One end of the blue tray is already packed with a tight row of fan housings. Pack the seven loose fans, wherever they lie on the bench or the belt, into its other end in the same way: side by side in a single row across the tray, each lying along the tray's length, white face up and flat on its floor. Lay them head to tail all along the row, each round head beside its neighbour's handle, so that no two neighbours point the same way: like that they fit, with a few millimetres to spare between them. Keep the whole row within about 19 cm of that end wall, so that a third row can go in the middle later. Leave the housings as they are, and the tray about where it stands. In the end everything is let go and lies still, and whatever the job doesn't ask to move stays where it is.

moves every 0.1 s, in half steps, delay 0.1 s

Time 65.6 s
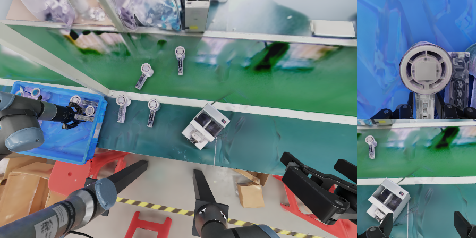C581 R553565241506588547599500486088 L353661276500600500517500599035

L501456499
L500434497
L498418493
L496396478500500500516
L494378462500500500516
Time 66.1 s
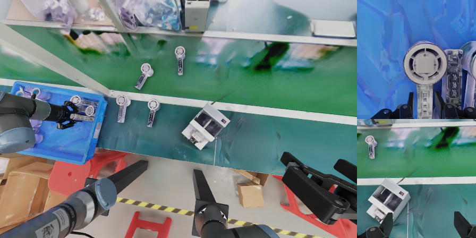C581 R553565241506588547599500486088 L354654275501600500517500599035

L494402465500500500516
L496428472500500500516
L498458485500500500505
L500478492
L500490497
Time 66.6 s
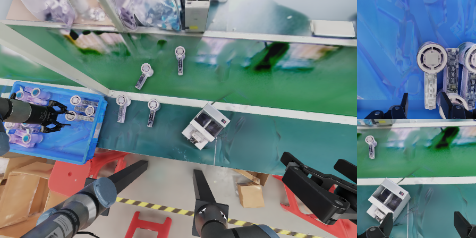C581 R553565241506588547599500486088 L353641271501600500517500599051

L499494499
hold
hold
hold
hold
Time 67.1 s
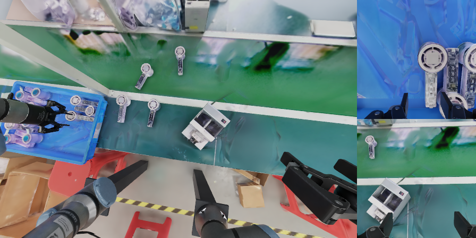C581 R553565241506588547599500486088 L353640271501600500517500599051

hold
L512500505500506500500
L539496514500526500500
L582490526500554500500
L629484537500584500500
L669480540500610500500
L694476536500626500500
L702474527500628500500
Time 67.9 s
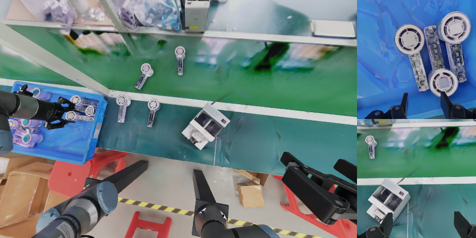C581 R553565241506588547599500486088 L366638275501600500546500589051

L688476517500618500500
L650482507500594500500
L602488501500562500500
L561494499500538500500
L534498498500520500500
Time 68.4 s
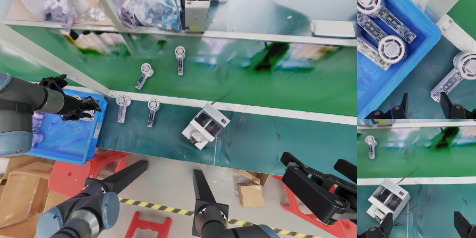C581 R553565241506588547599500486088 L392635278501600500587499550051

L517500499500510500500
L508500500
L506500500
hold
hold
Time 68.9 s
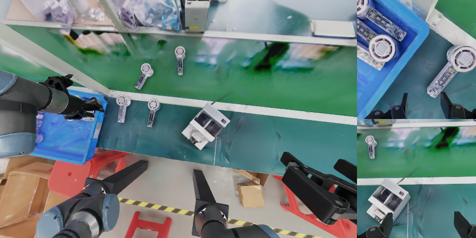C581 R553565241506588547599500486088 L394634278501600500589499546051

hold
L504506504500506500500
L519520515500526500500
L540540531500554500500
L560560544500580500500
L576574550501598501500
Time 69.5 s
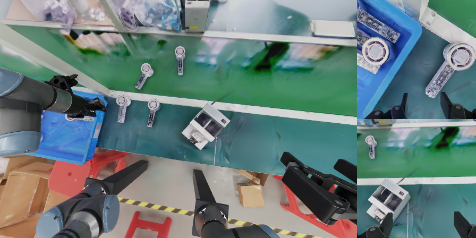C581 R553565241506588547599500486088 L396637279501600500593500537051

L580576549501600501500
L568566538501584501500
L549546526501558501500
L529528516500536500500
L515514508500518500500
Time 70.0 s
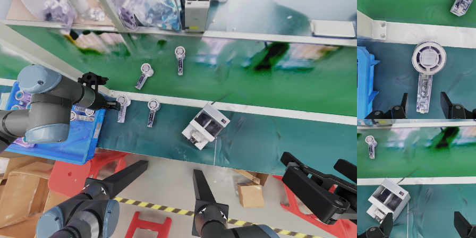C581 R553565241506588547599500486088 L407647286500600500600500490051

L506506505500508500500
L503504503
hold
L499512501
L499522501
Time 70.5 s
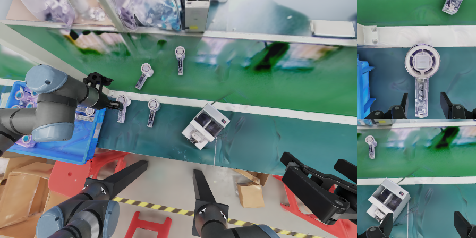C581 R553565241506588547599500486088 L408648286500600500599500487051

L497528500500502500500
L497532497
L497530497
L497528497
L496524499
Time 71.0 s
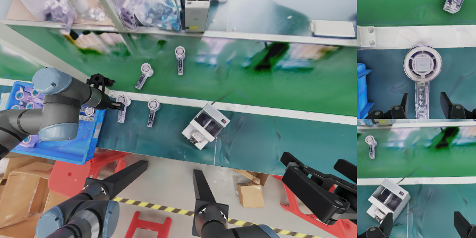C581 R553565241506588547599500486088 L408652287500600500599500486051

L496522499
L496522499
L497520497
L497520497
L497520497
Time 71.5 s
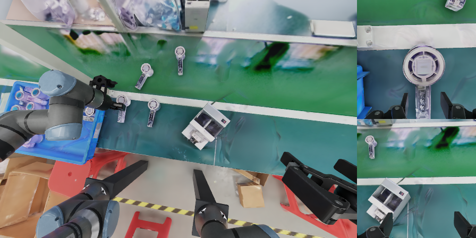C581 R553565241506588547599500486088 L408655287500600500599500485051

L497520497
L497520497
L497522497
L497522497
L497522497
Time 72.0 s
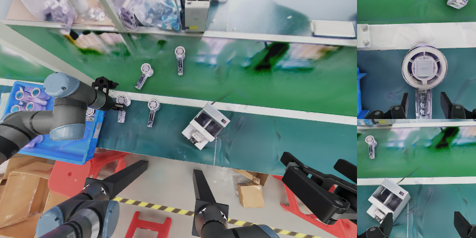C581 R553565241506588547599500486088 L408658287500600500599500485051

L497524497
L499530499
L499536499
L499528499500498500460
L498520496500498500460
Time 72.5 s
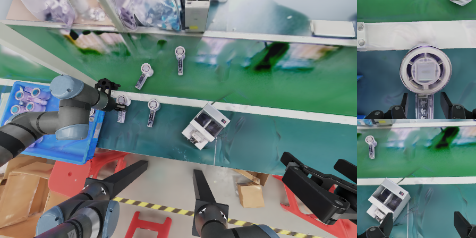C581 R553565241506588547599500486088 L408662287500600500599500485051

L498510496500498500460
L498502496
L498498496499500501461
L497496497499500501474
L497456497499500501474
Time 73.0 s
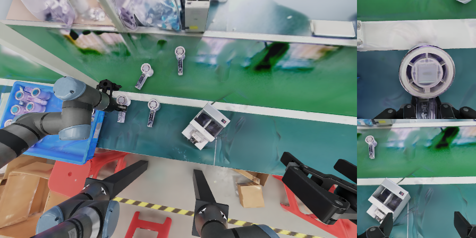C581 R553565241506588547599500486088 L408663287500600500599500485027

L499418499500500500474
L488394495
L477382490
L465382485
L458384481
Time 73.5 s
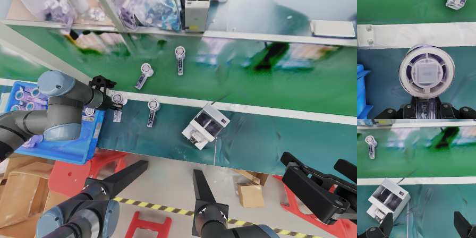C581 R553565241506588547599500486088 L407652286500600500599500485027

L464412483
L474440487
L484464491
L491482495
L494490497
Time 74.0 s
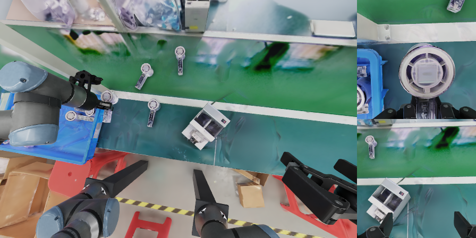C581 R553565241506588547599500486088 L402641284500600500599500485027

L497496500
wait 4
L500502500
L496502499500504500490
L489502498500508500490
L481502497500514500490
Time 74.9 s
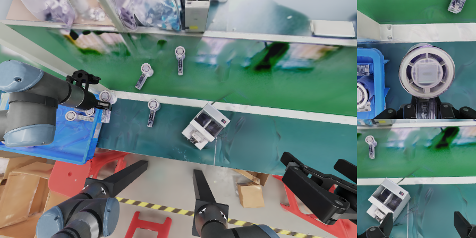C581 R553565241506588547599500486088 L402639284500600501599500485027

L471502493499520501490
L464500492500526500490
L456500489500534500490
L447500487500538500490
L440500486500544500490
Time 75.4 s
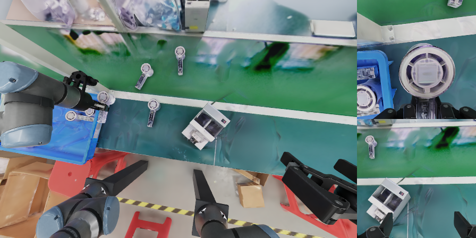C581 R553565241506588547599500486088 L397640283500600500597500474027

L436500485500548500490
L431500481499552501490
L428500478499556501490
L425502475499560501490
L422502472500562500490
